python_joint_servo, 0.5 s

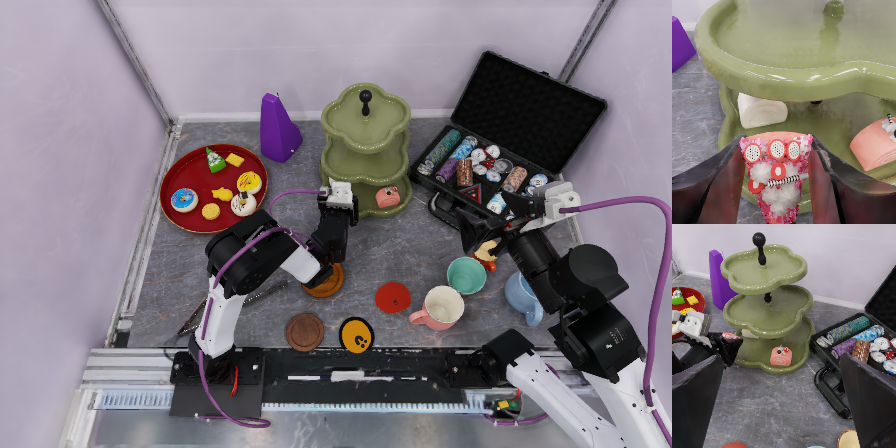R joints 30 26 52 -24 8 3, 200 -214 378, 93 37 4, 37 -93 -4, 87. L joints -48 121 46 75 -42 0, 406 29 99, 100 -9 0, -9 -100 2, 41. Camera -163 5 954, 49 4 -87, 2 -100 -3
right.servo_j([0.518, 0.445, 0.907, -0.415, 0.145, 0.044])
right.gripper.move(0.087)
left.servo_j([-0.836, 2.107, 0.810, 1.309, -0.739, -0.005])
left.gripper.move(0.041)

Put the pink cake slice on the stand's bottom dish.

left.servo_j([-0.769, 2.239, 0.955, 1.293, -0.695, 0.004])
left.gripper.move(0.029)
